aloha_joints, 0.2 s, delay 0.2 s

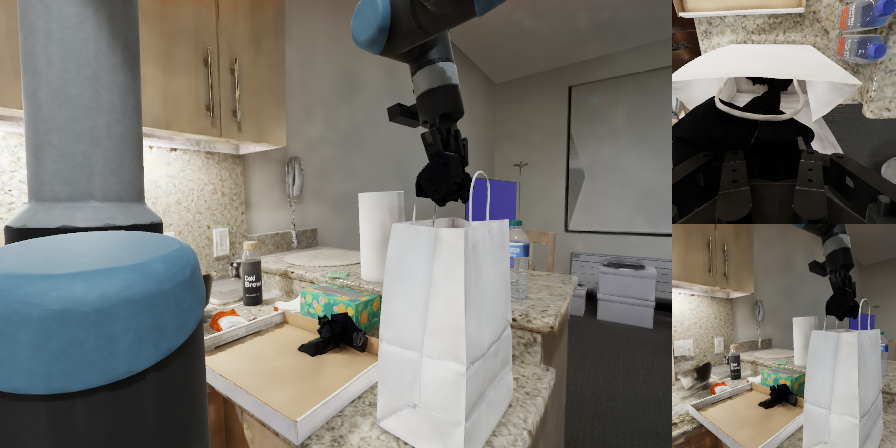R joints -191 -88 99 -102 -102 -99, 512 -14 410, -1 -21 -98, 100 -4 0, 30. Camera -49 -235 386, 75 66 -8, 66 -75 -2
[-3.335, -1.544, 1.719, -1.779, -1.773, -1.727, 0.35]

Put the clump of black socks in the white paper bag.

[-3.375, -1.539, 1.766, -1.827, -1.718, -1.766, 0.00]
